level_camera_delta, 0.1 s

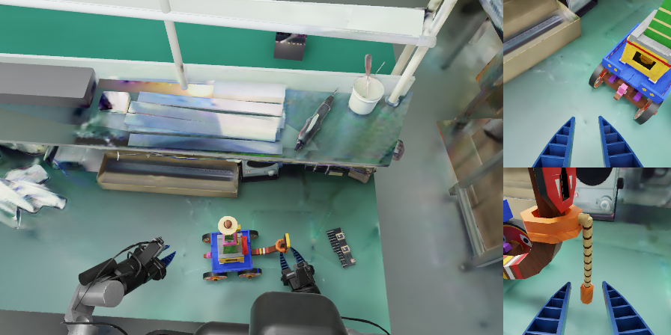R 161 1304 303, -33 26 91, 94 0 34, 36. L -246 1157 270, 49 67 55, 75 0 -67, 26. Camera 1356, 2 89 45, 100 -2 0

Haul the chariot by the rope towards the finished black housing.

R499503507499500500501 L500500500500500500501
